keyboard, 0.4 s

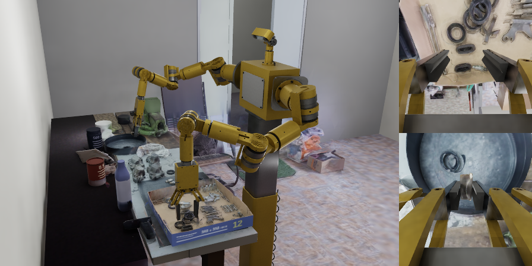R -400 785 2138, -19 98 -7, -35 0 94, 18. L -49 798 1239, 0 100 0, 96 0 27, 59. Camera 869, 0 34 94, 100 0 0

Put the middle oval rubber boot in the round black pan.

R> d1 f9 s1 x16 L> f8 e1 z2
